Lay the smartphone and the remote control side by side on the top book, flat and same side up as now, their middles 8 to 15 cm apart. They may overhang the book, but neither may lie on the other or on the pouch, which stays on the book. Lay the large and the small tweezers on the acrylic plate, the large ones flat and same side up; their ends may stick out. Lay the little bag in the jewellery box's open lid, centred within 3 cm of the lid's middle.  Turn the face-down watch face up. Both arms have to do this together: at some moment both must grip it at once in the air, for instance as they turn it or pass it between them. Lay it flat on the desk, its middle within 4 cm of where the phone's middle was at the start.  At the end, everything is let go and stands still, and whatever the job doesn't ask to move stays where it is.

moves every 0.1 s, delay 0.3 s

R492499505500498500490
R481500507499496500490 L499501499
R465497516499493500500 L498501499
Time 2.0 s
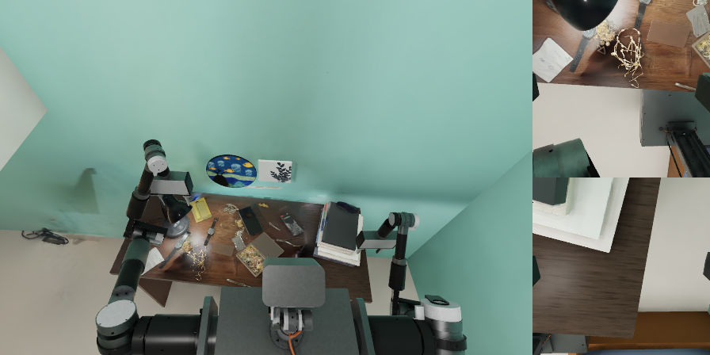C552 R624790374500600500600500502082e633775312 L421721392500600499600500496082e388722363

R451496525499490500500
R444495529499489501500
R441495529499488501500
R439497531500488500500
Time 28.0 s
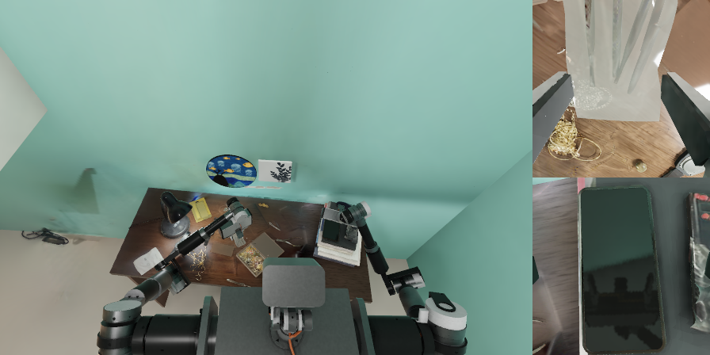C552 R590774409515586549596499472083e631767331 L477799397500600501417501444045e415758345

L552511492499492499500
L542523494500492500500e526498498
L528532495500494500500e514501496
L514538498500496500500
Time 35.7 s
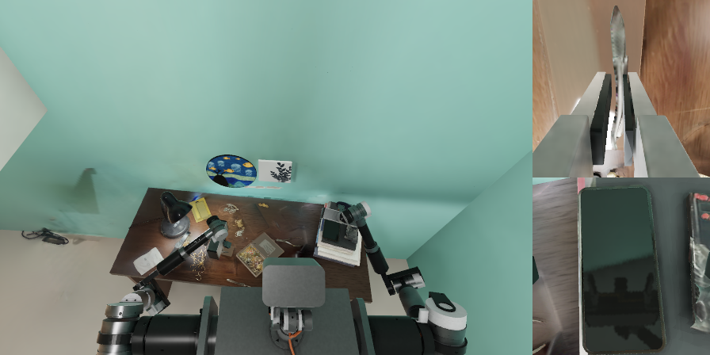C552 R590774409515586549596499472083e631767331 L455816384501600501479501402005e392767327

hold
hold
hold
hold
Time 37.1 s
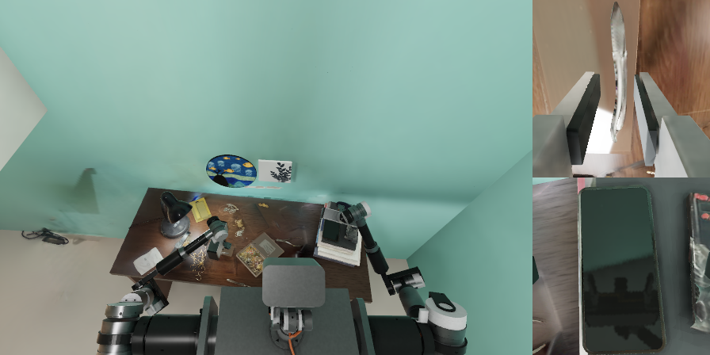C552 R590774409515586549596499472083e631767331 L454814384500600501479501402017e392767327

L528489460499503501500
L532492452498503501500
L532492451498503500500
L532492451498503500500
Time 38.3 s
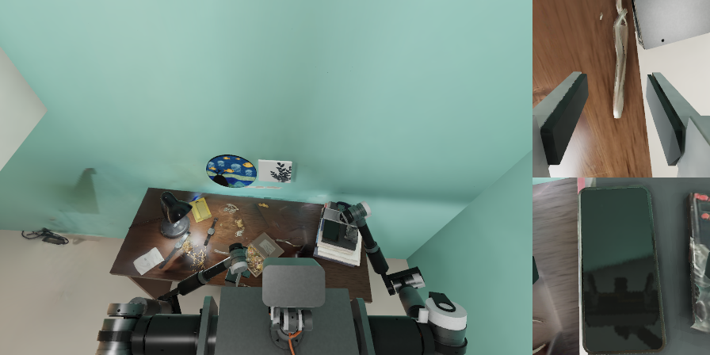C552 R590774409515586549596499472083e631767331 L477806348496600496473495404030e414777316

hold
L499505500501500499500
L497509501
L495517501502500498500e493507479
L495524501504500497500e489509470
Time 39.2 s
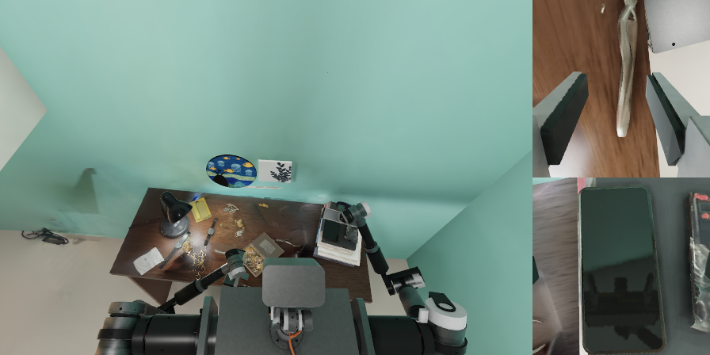C552 R590774409515586549596499472083e631767331 L476815348501600500473500404030e411781306

L501502499500499499470
L501501499500500499470
L500500499500500500487
L500500500500500500487
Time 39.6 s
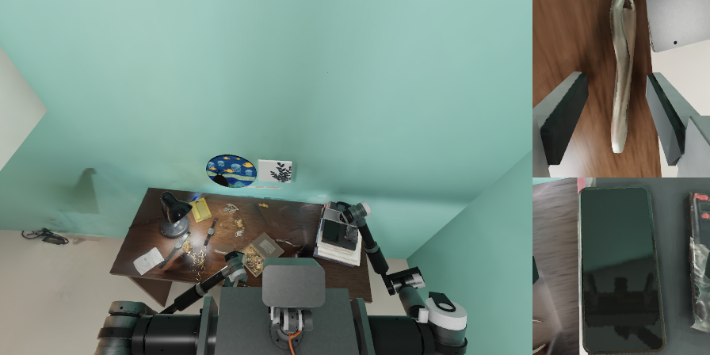C552 R590774409515586549596499472083e631767331 L475818349500600501474501404014e411782301

L500500500500500500487
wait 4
L500496500
L500493500
L499482502499500501490
L498473504497500503490e528499509
L494465515496499503490e531495517
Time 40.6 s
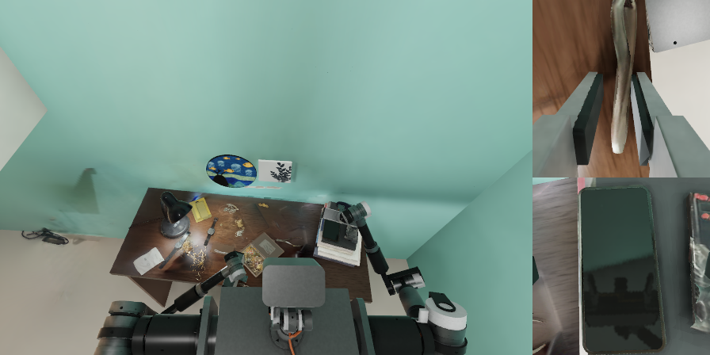C552 R590774409515586549596499472083e631767331 L475817348500600500474500404014e414782302

L492460523496498501490
L483472538502498498490
L476484550507498496490
L470493554505497498490
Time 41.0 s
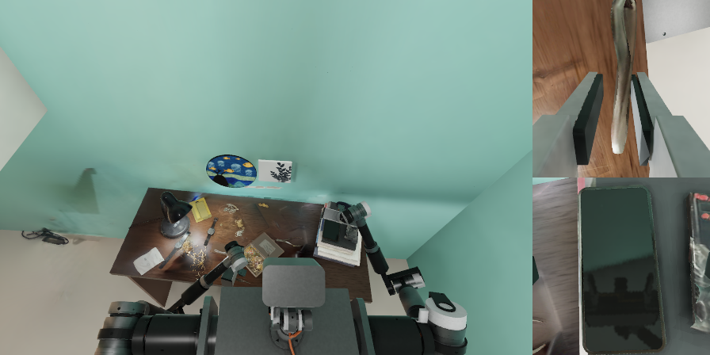C552 R590774409515586549596499472083e631767331 L472803353496600494475493403014e420780308

L469498555502497499490
L470507553e474485527
L473515549500498500490e474485523
L478528535
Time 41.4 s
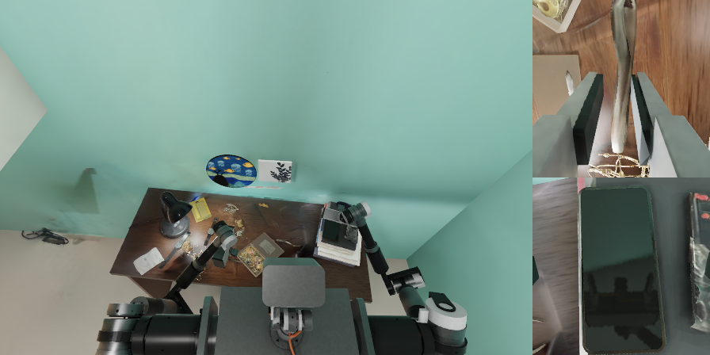C552 R590774409515586549596499472083e631767331 L462798375501600501477501403014e415776319

L486537522500498501490
L492533509
L496524502
L499514500
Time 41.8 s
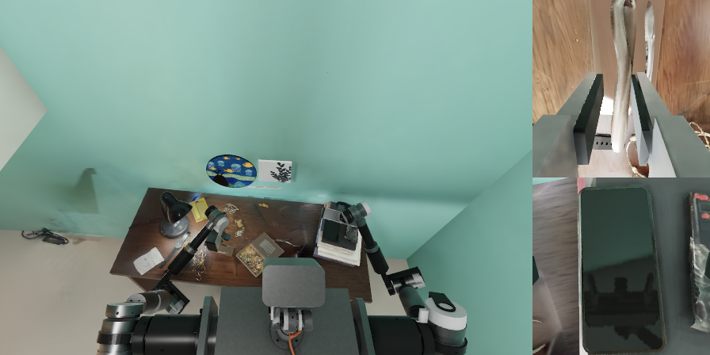C552 R590774409515586549596499472083e631767331 L454809391501600501479501402014e407772325

L499506499
L500502500500500500514
L500501500500500500509
hold
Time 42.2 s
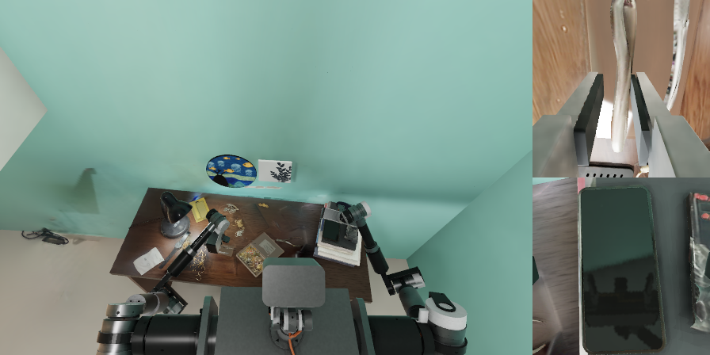C552 R590774409515586549596499472083e631767331 L453816392500600500480500402014e406773323

hold
hold
hold
hold
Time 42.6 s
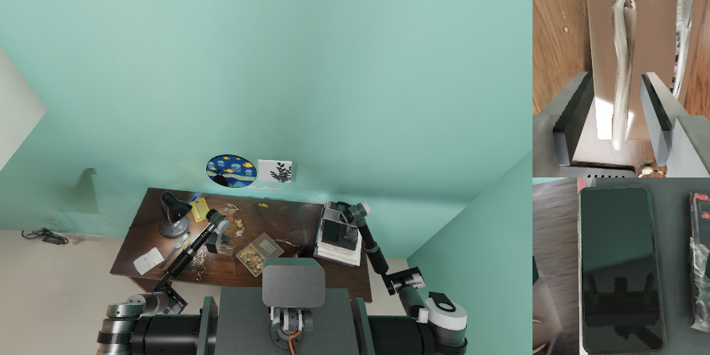C552 R590774409515586549596499472083e631767331 L453816392501600501480501402024e406773323

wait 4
L500496500
L500492500
L500486501501502500500
L499481502502505501500
L497485505505515503525
L495490507507523504525
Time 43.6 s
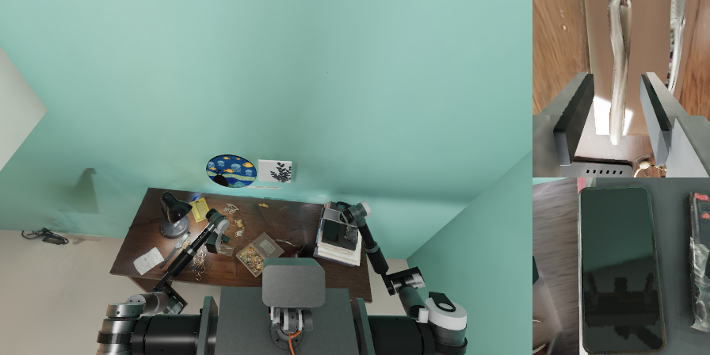C552 R590774409515586549596499472083e631767331 L452814392500600501479501402024e404772324

L492494508508528505506
L491497510509532506500
L491498509510533507500e459483506
L491498509510532507500e459482504
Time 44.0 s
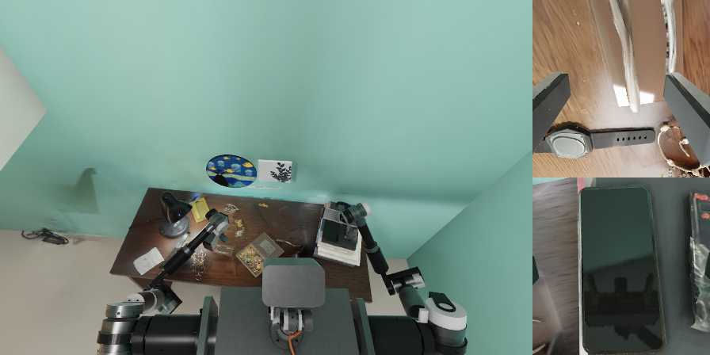C552 R590774409515586549596499472083e631767331 L451808394497599511449508415049e397769326

L490498509510533507500
L490498509510532506500
L490498508510532507500
L490498508509532507500
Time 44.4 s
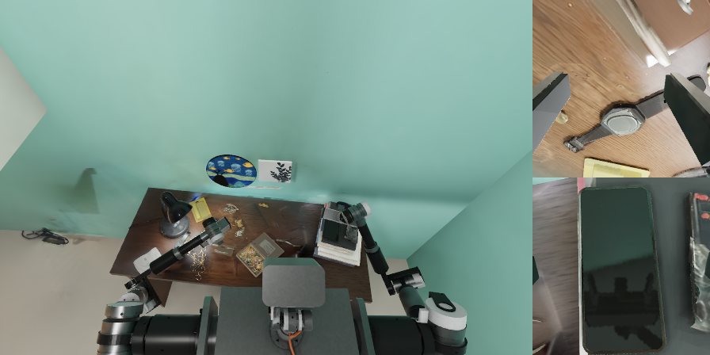C552 R590774409515586549596499472083e631767331 L448807399498596528412512453049e381762328

L490498508509531507500e471489486
L490498507509530506500e474491483
L494500504506520504500
L494501502503511503500
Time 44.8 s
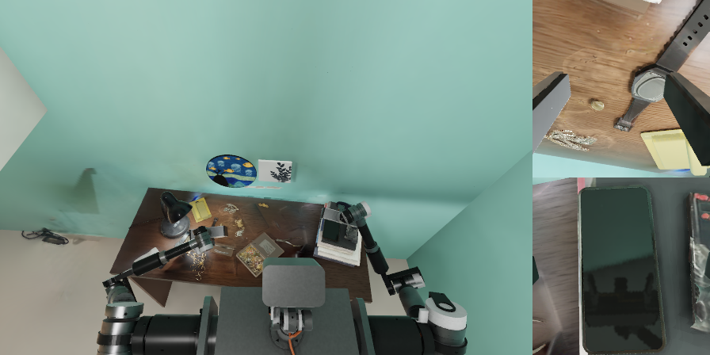C552 R590774409515586549596499472083e631767331 L445805403505590543400505502049e367755326

L498500502501506501500
L498500501e502505495
Le504507495
hold
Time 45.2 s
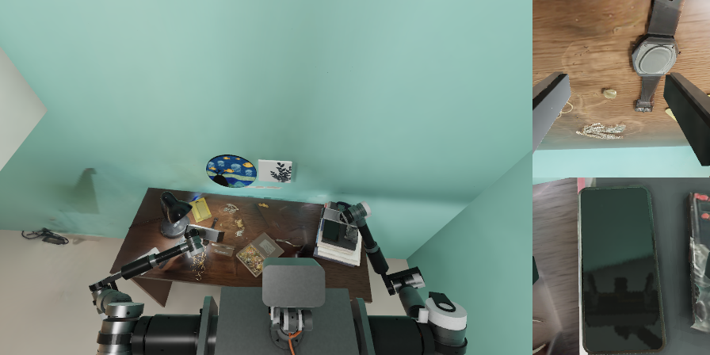C552 R590774409515586549596499472083e631767331 L444806404512588546403500525049e360752322

hold
hold
hold
hold
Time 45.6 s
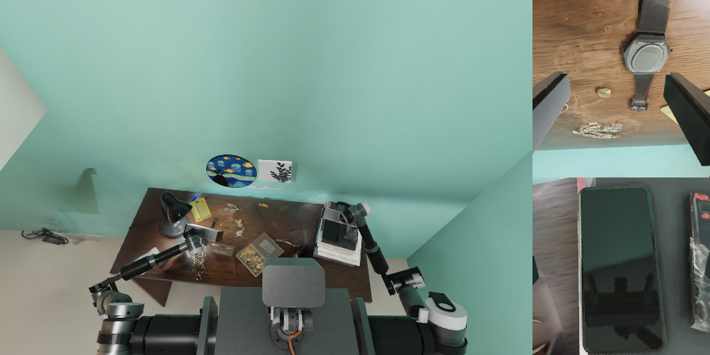C552 R590774409515586549596499472083e631767331 L443806405512588546403500525049e360753321

L498503503
L496507506
L492513511
L490518514500501500500e503507493
L492515510e504508492
L496511505
L498505502
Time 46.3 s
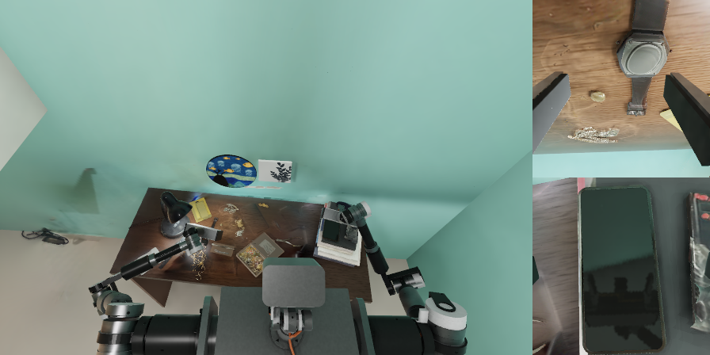C552 R590774409515586549596499472083e631767331 L440810409512588546403500526049e361753320

hold
hold
hold
L499504500
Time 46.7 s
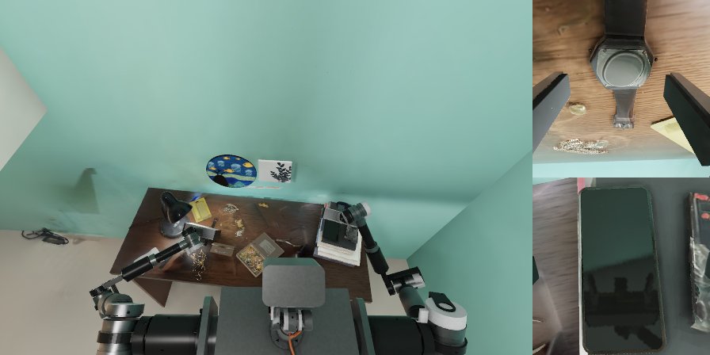C552 R590774409515586549596499472083e631767331 L439813410512588546403500526049e361755319

L499508501
L499509500
L499507500
L499504500500500500472
L500501500500500500472e503504497
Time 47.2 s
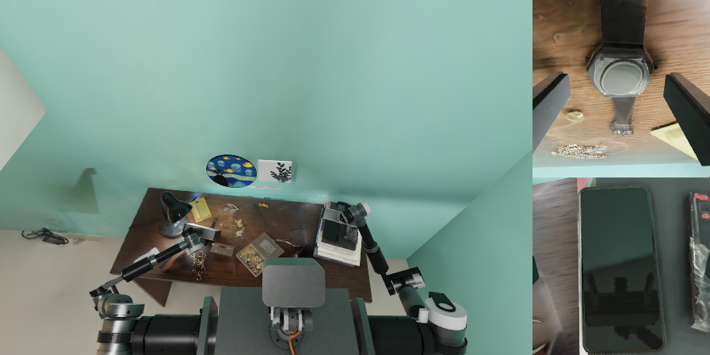C552 R590774409515586549596499472083e631767331 L439816410512588546403500526049e361755318

L500500500500500500485e503504497
L501500500500500500485
L501500500500500500485
hold
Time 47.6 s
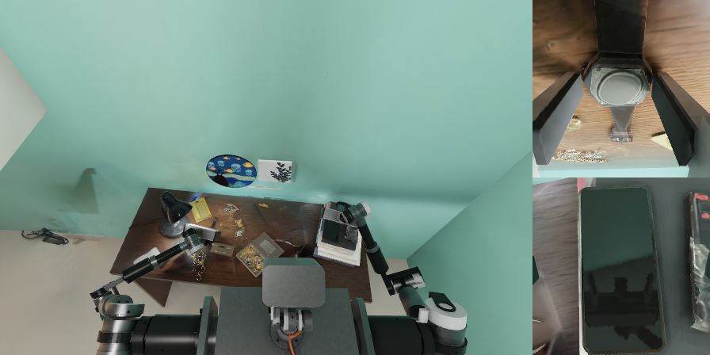C552 R590774409515586549596499472083e631767331 L439817411513588546403500526036e362756317

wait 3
L500497500
L500494500
L503488498
L507481497
R493498499499501504460 L518474496499500498490
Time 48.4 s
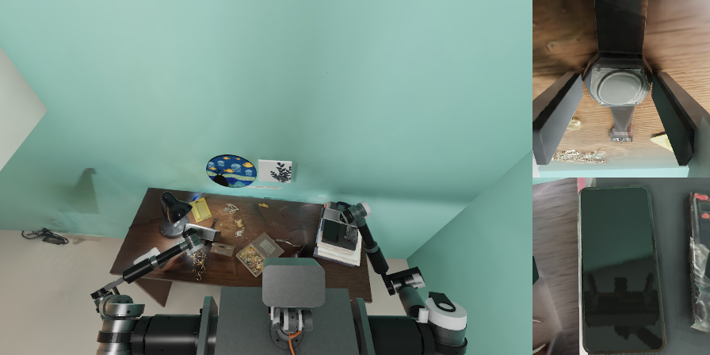C552 R590774409515586549596499472083e631767331 L439816410512588546403500526036e362756318

R487497498499502507460 L528471494498499496490
R470492494497504517481 L537467497496496491490
R454488490495505526491 L543466500493494487490
R446486489495506530500 L539468502490492482490
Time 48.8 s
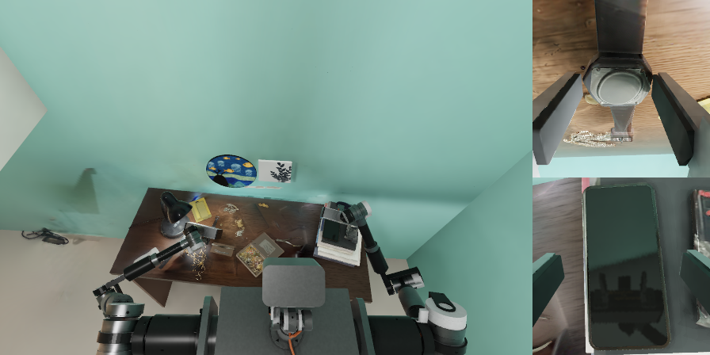C552 R588773408511587548595504471047e627767330 L445806408514589544403503524036e366756322

R442485488494507532500 L535470503488490478490
R441484487494508533500 L529472503486489476490
R441484487494508533500 L526473503485488474490
R440484486493507534500 L526473503484487473490
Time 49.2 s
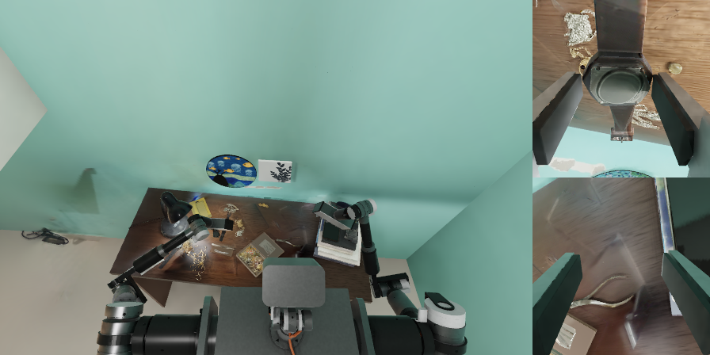C552 R565768404476588542582541460039e613771326 L463793407533588533406531510036e374758327

R441485486494507533500 L525474503484487474490e509508495
R440485485494507534500 L526474502484487474490e511510493
R440485484493507534500 L525474502484488474490
R443486486493507531500e472504449 L525475502484488474490
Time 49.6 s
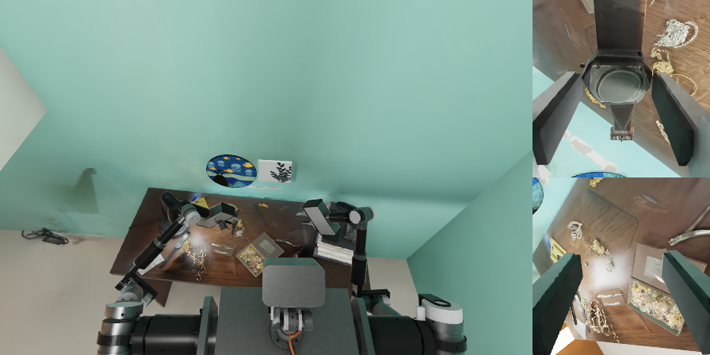C552 R539760399440569540547571448039e594775311 L474781408562576521426565482036e380762327

R443487488493506530500e480502450 L525475502484487473490
R451495495495504522500 L524477501485488475490
R457502500496502514500 L522479501485490477490
R470502503498501507500e504503497 L516485500490493483490
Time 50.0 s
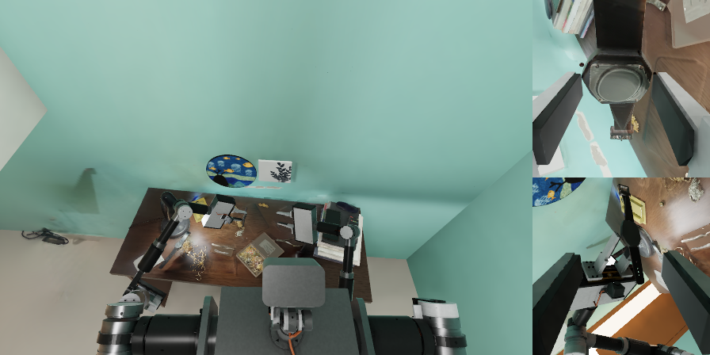C552 R514753395418536544503579439039e580776292 L486769409584551520462580454036e387768321

R484503504e520508509 L509492500494495490490
R494504502 L504496500497498495490
R498501501 L502499500
hold
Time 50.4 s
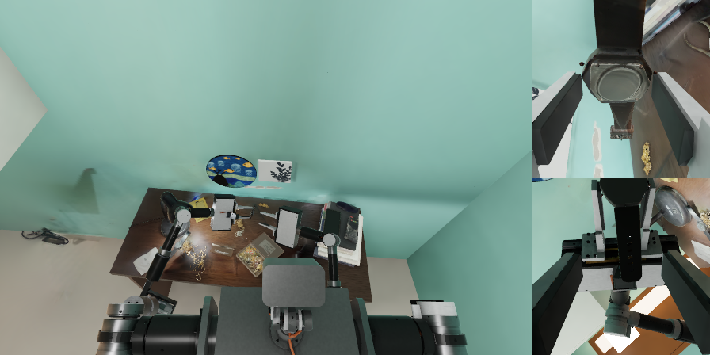C552 R501753396415527545491577437039e576776285 L492763409592531523490577438036e395774315

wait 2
R497501500
R494502501
R489503504501500500500e518506510
R485504505e523507514
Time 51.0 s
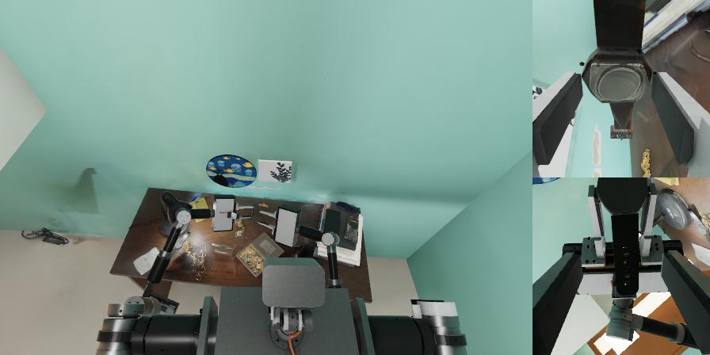C552 R500754396414527544491577437039e579777287 L493762409593530523491577437036e396775314

R487507505
R487505506
R490503504e514503512
R494501502e521505514
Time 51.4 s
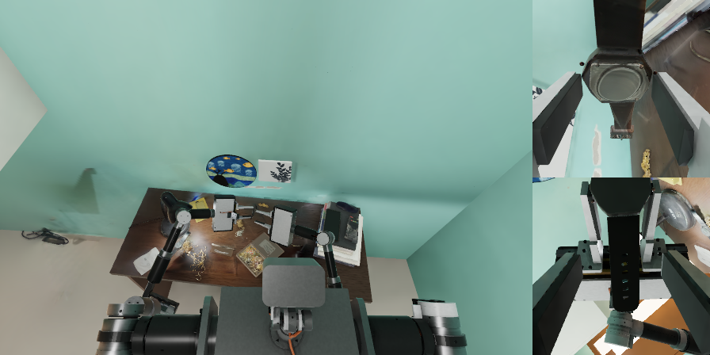C552 R495756398415527545491577437039e584779291 L493762409593530523491577437036e396775314

R499502502501500499461
R500500501501500500461
R500500500500500500484
R500500500500500500484
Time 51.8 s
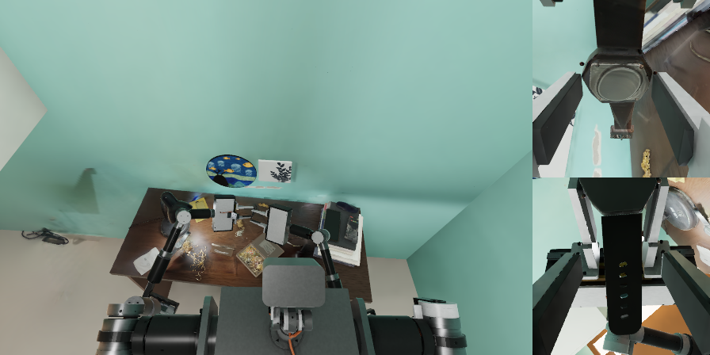C552 R492756399414526545491578438017e587779294 L493762409593529524491578437036e396775314

R500500500500500500484
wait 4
L500500500500500500515
L500500500500500500515
L500500500500500500505
